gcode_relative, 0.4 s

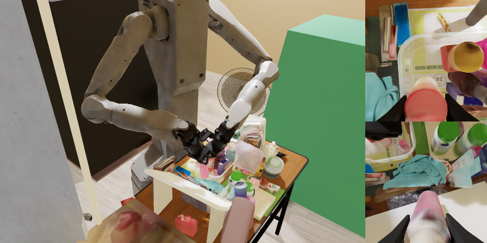R 507 -187 290, 0 41 -91, 99 13 6, 38. L 385 -47 171, -38 -10 -92, -25 97 0, 41. Base. Camera 1284 -784 1165, -70 44 -57, 54 84 0

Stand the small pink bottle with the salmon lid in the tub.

T1 G91 G1 X0.0 Y0.0 Z0.0 A0.0 B0.0 C0.0 S26.5
T2 G91 G1 X-1.4 Y-0.7 Z-35.2 A-0.2 B-0.2 C-0.6 S29.6
